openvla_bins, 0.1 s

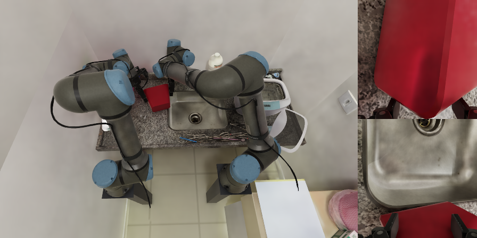R -53 -172 1184, -7 80 60, 12 60 -79, 69. L -217 -127 1160, 34 72 60, 40 47 -79, 68. Camera 1017, -2 -49 -87

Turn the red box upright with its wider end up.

128 124 125 143 126 132 197 127 122 126 143 127 133 199
